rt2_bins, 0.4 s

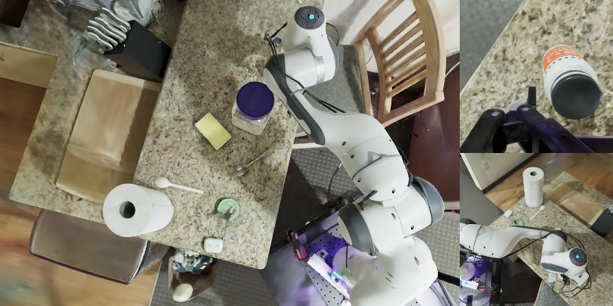R 692 -110 94, 1 1 -100, 16 99 1, 72. Camera 407 273 1166, 14 -8 -99, -53 -85 0

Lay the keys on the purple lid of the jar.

0 113 149 182 127 129 137 46
